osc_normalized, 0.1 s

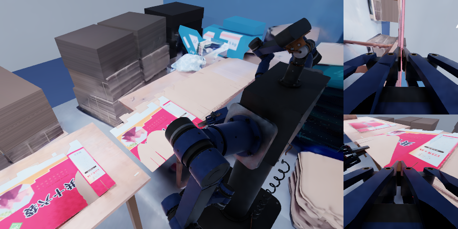R 306 -48 71, 61 61 -50, 71 -70 0, 0. L 299 154 30, 100 -4 0, 1 11 99, 2. Camera -173 690 887, 53 -55 -65, -71 -70 0

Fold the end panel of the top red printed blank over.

[0.000, 0.000, 0.000, 0.000, 0.000, 0.000, 1.00, 0.000, 0.000, 0.000, 0.000, 0.000, 0.000, 1.00]
